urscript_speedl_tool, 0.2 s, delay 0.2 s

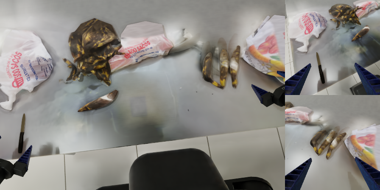R 408 779 255, -39 64 67, 88 5 46, 103. L -397 783 49, 22 61 76, 96 0 -28, 103. Camera 934, 0 97 25, 100 0 0

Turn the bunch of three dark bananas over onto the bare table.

speedl(in_tool([0.024, 0.023, 0.071, -0.20, -0.46, 0.41]), a=5) # right
rq_move(0) # right
speedl(in_tool([0.000, 0.000, 0.000, 0.00, 0.00, 0.00]), a=5) # left
rq_move(0) # left
